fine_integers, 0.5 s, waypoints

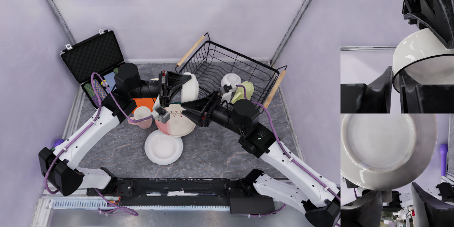R 201 -22 376, 57 82 -9, -5 -7 -100, 41. L 266 -26 438, -1 -100 0, -3 0 -100, 7. Camera -154 7 969, 49 3 -87, 2 -100 -3
20072,-2191,37601,-16006,5004,-4579,4115,26560,-2636,43778,178,-22013,22033,733

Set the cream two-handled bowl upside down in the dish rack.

20467,-2330,39189,-15676,5010,-4856,4004,26767,-2532,43975,291,-22090,22166,0
